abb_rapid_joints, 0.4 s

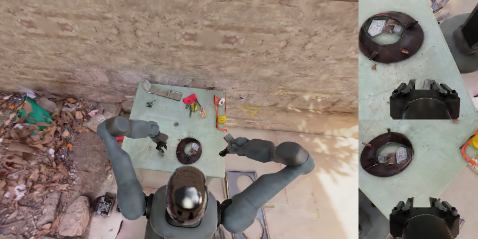R joints 69 50 -138 110 106 -21 -3, 435 -250 127, 19 17 -97, 68 -73 0, 39. L joints -53 -64 127 -92 -53 -3 34, 430 160 67, -9 -25 -96, -93 36 0, 31. Camera -87 25 1430, 51 4 -86, 10 -99 2
T_ROB_R: MoveAbsJ [69.4,49.8,-137.5,109.6,106.2,-21.0,-2.6], vmax, fine, tool0;
T_ROB_R: g_MoveTo 38.8;
T_ROB_L: MoveAbsJ [-52.7,-63.6,127.5,-92.0,-53.0,-2.6,34.4], vmax, fine, tool0;
T_ROB_L: g_MoveTo 31.4;

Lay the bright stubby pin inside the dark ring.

T_ROB_R: g_MoveTo 38.2;
T_ROB_L: MoveAbsJ [-52.2,-63.4,129.4,-89.6,-46.8,-9.2,35.9], vmax, fine, tool0;
T_ROB_L: g_MoveTo 30.1;
